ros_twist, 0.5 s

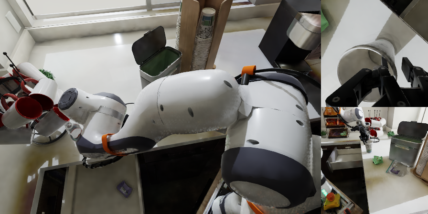R 546 53 99, -4 -26 -96, 8 96 -27, 29. Camera 183 229 789, 36 -47 -81, -81 -59 -1

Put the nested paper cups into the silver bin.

twist: {linear: {x: 0.001, y: 0.000, z: 0.000}, angular: {x: 0.01, y: 0.00, z: -0.01}}
gripper: {position: 0.009}
